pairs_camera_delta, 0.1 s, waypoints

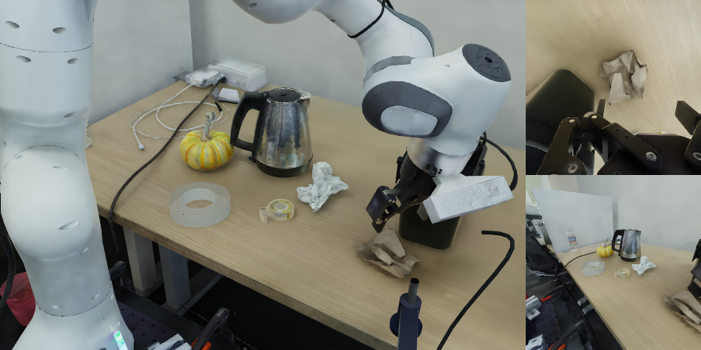R 234 82 934, -13 66 74, -92 20 -34, 88. Camera 695, -1 -84 -55

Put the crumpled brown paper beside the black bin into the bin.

position x=+2 y=+13 z=+12 rotation rx=+1.5 ry=-1.7 rz=-1.1 grip=-1
